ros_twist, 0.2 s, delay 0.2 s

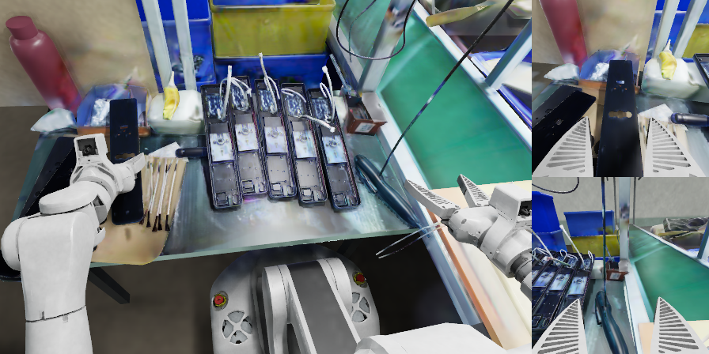R 344 -266 145, 91 -2 -41, -3 -100 -2, 119. L 549 436 64, 78 4 -62, 6 -100 1, 95. Camera 35 212 706, 54 -16 -82, -17 -98 7

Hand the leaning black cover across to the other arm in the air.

right_twist: {linear: {x: 0.000, y: 0.000, z: 0.000}, angular: {x: 0.00, y: 0.00, z: 0.00}}
right_gripper: {position: 0.119}
left_twist: {linear: {x: 0.003, y: 0.005, z: -0.080}, angular: {x: 0.01, y: -0.01, z: 0.01}}
left_gripper: {position: 0.094}
